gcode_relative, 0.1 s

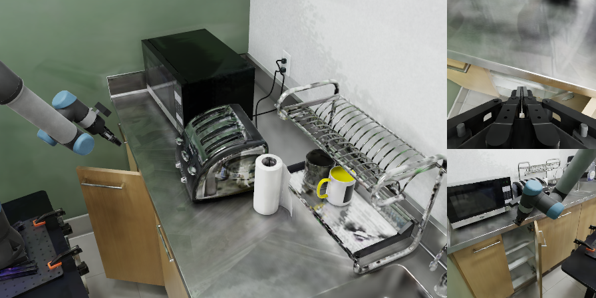R 514 260 25, 56 -8 -82, 5 -99 13, 1. Camera 122 -1112 1009, 44 67 -60, 83 -55 0

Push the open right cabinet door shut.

G91 G1 X-20.5 Y-22.5 Z1.2 A0.6 B1.5 C2.6 S0.0
